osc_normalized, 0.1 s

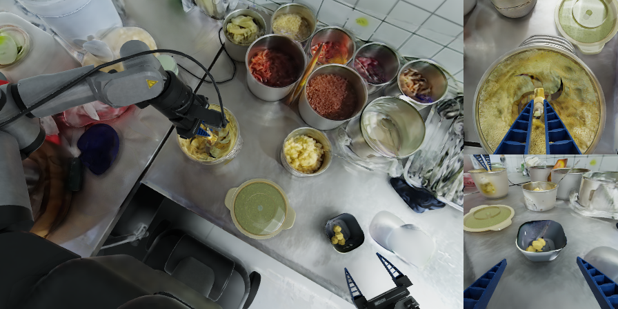R 279 -396 68, 57 74 -36, 79 -61 0, 100. L 392 179 136, 6 -46 -89, -99 -13 -1, 14. Camera 223 4 839, 20 11 -97, 49 -87 0

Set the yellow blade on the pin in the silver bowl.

[0.000, 0.000, 0.000, 0.000, 0.000, 0.000, -1.00, -0.002, -0.001, -0.008, 0.000, 0.000, 0.000, 1.00]
